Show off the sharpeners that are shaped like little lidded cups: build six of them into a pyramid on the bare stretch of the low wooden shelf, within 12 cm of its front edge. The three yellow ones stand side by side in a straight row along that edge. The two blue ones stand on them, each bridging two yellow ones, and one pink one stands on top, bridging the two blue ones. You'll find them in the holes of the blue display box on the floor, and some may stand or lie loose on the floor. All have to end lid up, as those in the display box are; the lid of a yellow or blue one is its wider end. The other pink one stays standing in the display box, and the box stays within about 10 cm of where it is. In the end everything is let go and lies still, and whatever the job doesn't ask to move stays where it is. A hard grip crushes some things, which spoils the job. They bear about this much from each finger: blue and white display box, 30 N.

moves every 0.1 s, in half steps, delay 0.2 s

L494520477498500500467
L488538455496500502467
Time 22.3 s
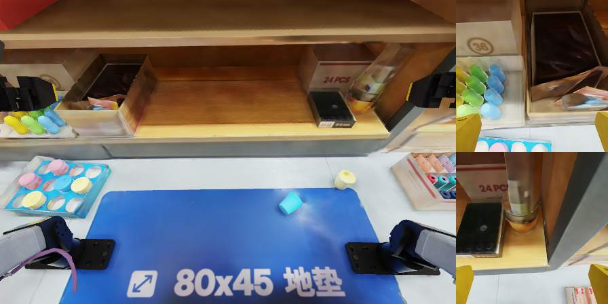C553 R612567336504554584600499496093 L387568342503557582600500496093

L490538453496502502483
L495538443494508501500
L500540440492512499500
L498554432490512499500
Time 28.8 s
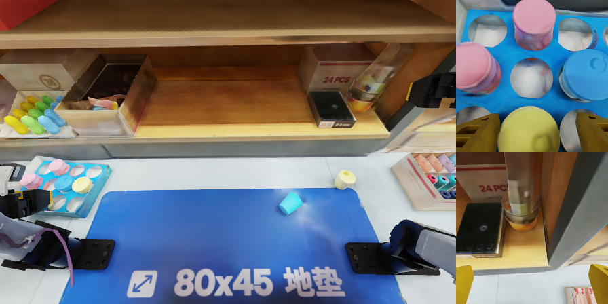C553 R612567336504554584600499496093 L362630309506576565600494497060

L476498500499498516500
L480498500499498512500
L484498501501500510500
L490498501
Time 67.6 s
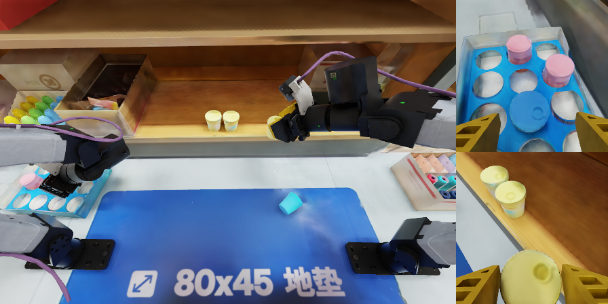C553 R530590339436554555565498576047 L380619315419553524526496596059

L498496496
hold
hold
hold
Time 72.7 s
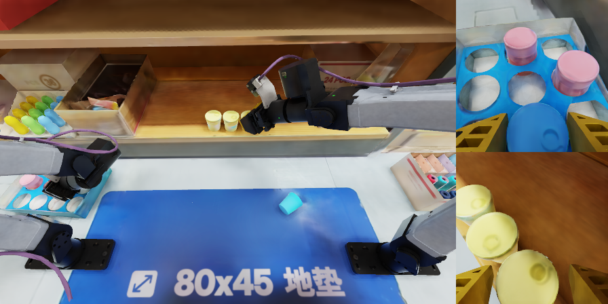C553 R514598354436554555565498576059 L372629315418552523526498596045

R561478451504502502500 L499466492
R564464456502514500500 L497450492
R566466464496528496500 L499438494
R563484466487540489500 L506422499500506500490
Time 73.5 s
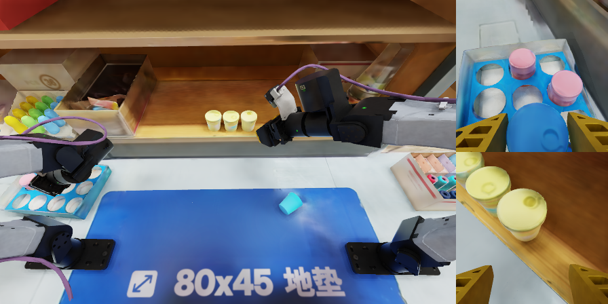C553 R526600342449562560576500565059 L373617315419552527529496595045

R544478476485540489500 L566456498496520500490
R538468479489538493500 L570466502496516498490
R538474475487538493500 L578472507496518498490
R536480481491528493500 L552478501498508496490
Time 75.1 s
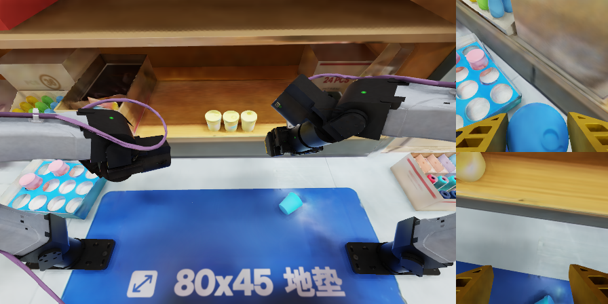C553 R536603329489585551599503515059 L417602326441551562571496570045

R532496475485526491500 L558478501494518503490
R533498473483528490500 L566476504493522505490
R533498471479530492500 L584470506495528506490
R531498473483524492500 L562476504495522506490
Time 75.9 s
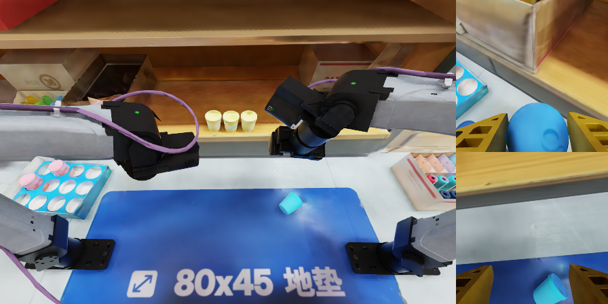C553 R538604325501591541599504489059 L438597329455553572584498554045

R529500467478524494500 L575472513504526500490
R531500465476526496500 L585470514504528500490
R532500463474528498500 L601466517504532496490
R531498467478522496500 L585470514505526494490
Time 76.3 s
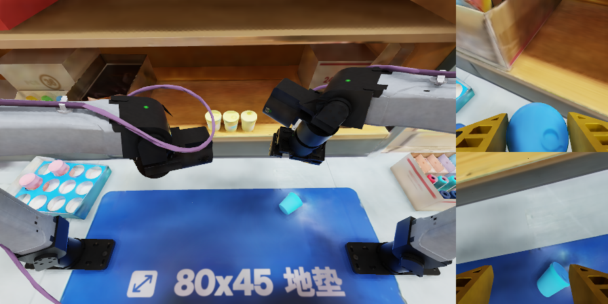C553 R539605322503594534597505478059 L448594330463553576590500543045

R531498469478524496500 L585470514504526496490
R533500469476528496500 L591468514504528496490
R535502467474532498500 L607462516507532495490
R533498473478526496500 L587468512507526495490
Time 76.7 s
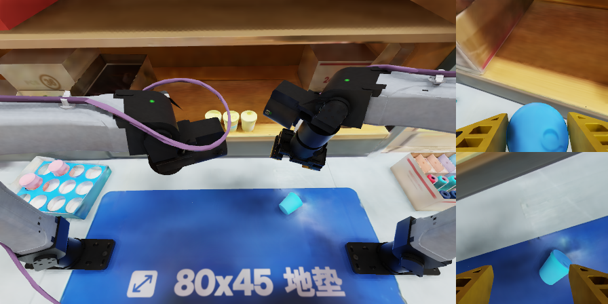C553 R539606319503596527595506468059 L459591332473553580595501532045

R533500469476526498500 L589468512507526495490
R535502465474530500500 L595466513505528494490
R537504465472530499500 L601464513505530492490
R542510458470536501500 L609462512505530490490
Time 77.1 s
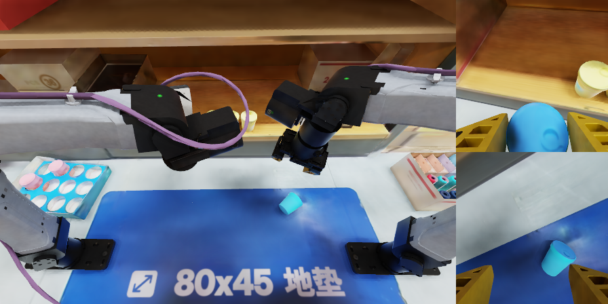C553 R540607318502598520590507456059 L470588334482553583598502519045

R545516450468540503500 L612464510503530490490
R545514452470532499500 L592474506501522490490
R541510452471534505500 L584480504501518488490
R536506453475536510500 L578482503499516488490
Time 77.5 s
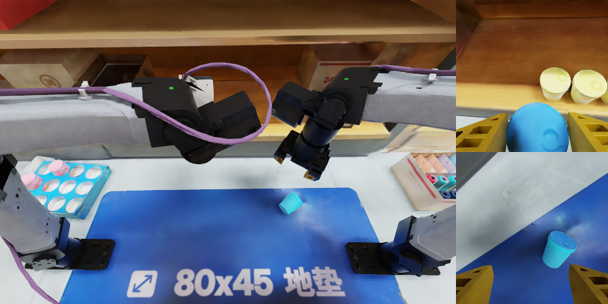C553 R542610316501600510581505442059 L482584337492551586600503507045

R536504457479532508500 L570482502499514486490
R526506462481532512500 L554484499499510486490
R517508467483532514500 L541486496499508486490
R517512467481532514500 L537488495499506486490
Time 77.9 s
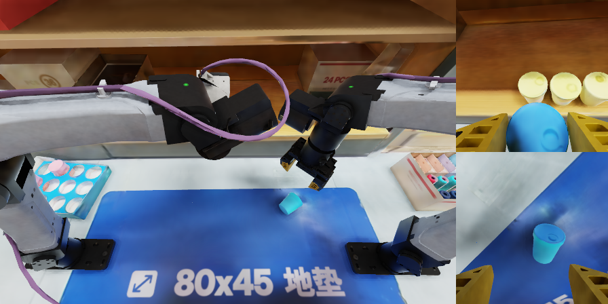C553 R545613312497600500571502430059 L488583338496551586600504502045

R515508471483528512500 L535490495499506486490
R514504477487524513500 L535490495499506486490
R514504479489522511500 L533490495499506486490
R516504479489520511500 L528490497499506488490
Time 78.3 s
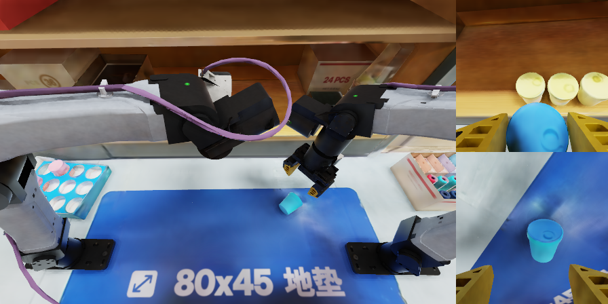C553 R546617310491599495561502421059 L489583338496551586600504502045

R516502479489520509500 L520494498499504492490
R516502479489518509500 L512498501
R516496481489512505500 L506500501
R514492483492508503500
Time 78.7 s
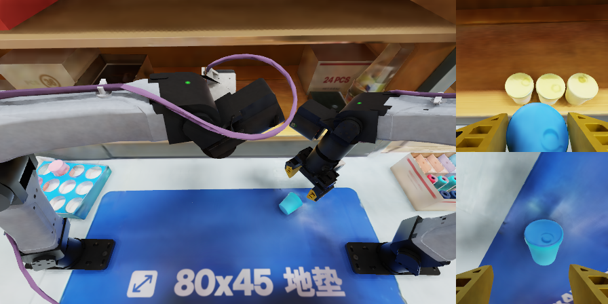C553 R547620309486599494553503416059 L493582338501551586600499499045

R513490485492506501500
R516490483492504501500
R516490481492504499500
R518490482492504499500
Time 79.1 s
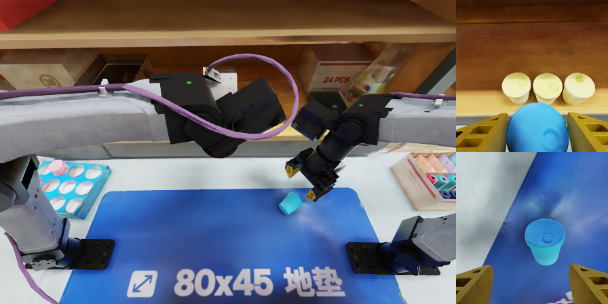C553 R547620309483598494551503414059 L494582338502551586600499499045

R518492482492502499500
R518496482492502497500
R514500483492500495500
R509502487494498495500
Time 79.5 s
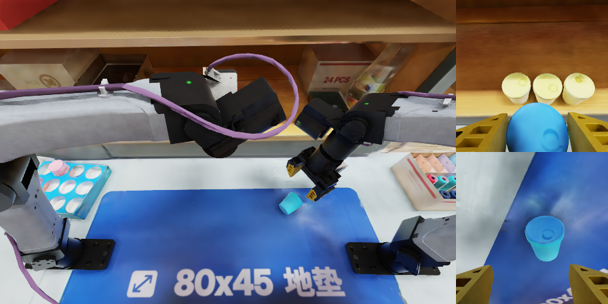C553 R547619309481598494549504413059 L494582338502551586600498499045

R505502492
hold
hold
hold
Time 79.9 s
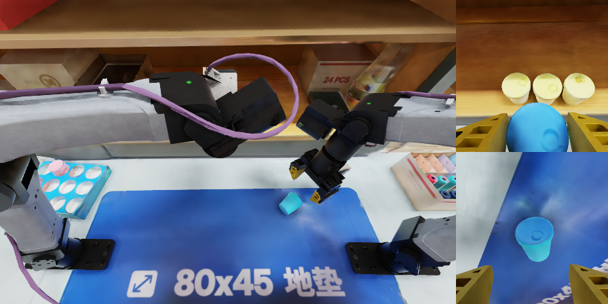C553 R549619307483598491549500413059 L494582338502551586600498499045

hold
R498526502502484500512 L499498530
R496552502502472500512 L500498560500498500490
R493552505502472500506 L500498560
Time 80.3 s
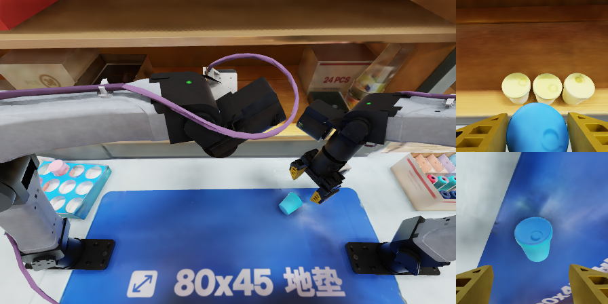C553 R549619307483598490549500413062 L494582338502551586600499499045

R481558508504478502500 L497498572
R473554512507484507500 L498498570
R475546512507488507500 L503498555
R475538512507490507500 L503498553
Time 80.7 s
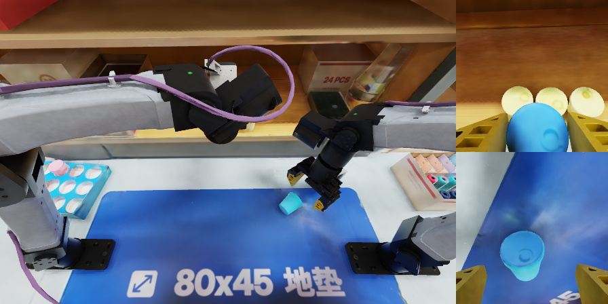C553 R550627305487598487557496418071 L493582346500551586600500500045

R475530514507492507500 L504500549
R479526510505494507500 L504500543
R483524506504494504500 L502500540503500494490
R483522506504494504500 L503500536503500494490
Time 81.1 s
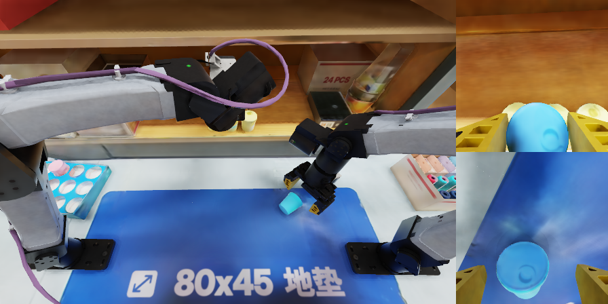C553 R550631305486598487559498419071 L493582352500552586600501500045

R483518506504494504500 L503502530503500494490
R487518507504496504500 L502508522501500494490
R489516505504496504500 L500512518501500494490
R489514505 L499514514
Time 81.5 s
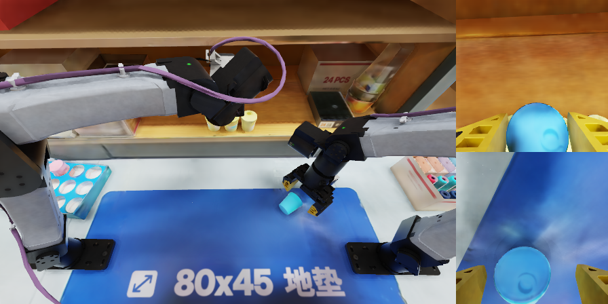C553 R549633305486598487559498419071 L493583356500551586600501499045

R487510507504496502500 L497518512
R487508511504496502500 L493524511
R487508511504496502500 L491522511
R489508509 L491520511
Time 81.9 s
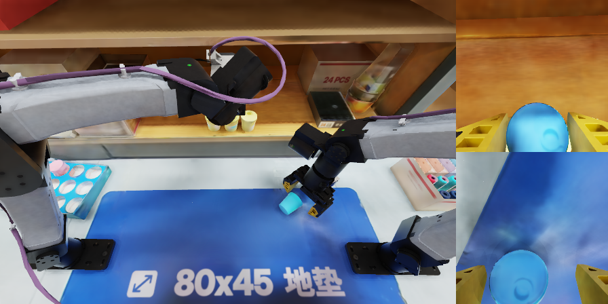C553 R549634304486598487559498419071 L494583357501551586600499499045

R491504507 L491516509
R493500505 L489514509
R496500504 L489514509
L489510509
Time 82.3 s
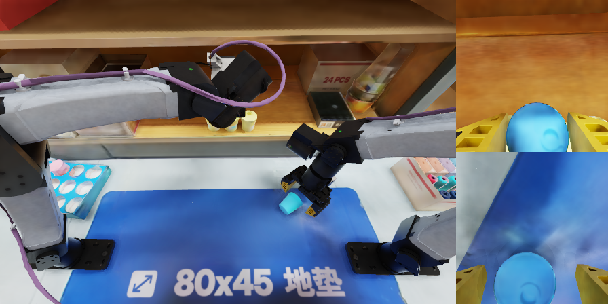C553 R548635305485598488560499420071 L494585357501551586600499499045

L489506509
L489506511
L489506509
R500496502 L491502509
